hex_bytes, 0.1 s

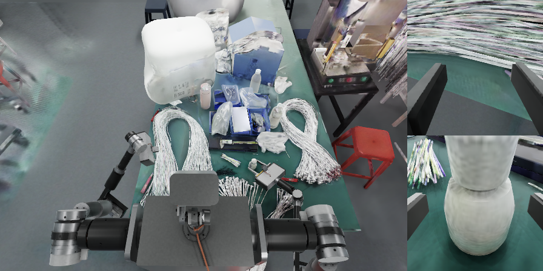R 296 1266 621, -60 34 72, 77 0 64, 65. L -271 1140 619, 14 97 21, 22 18 -96, 44. Camera 1301, 0 84 55, 100 0 0

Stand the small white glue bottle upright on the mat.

8007FE80F800800800392800800800800800800777
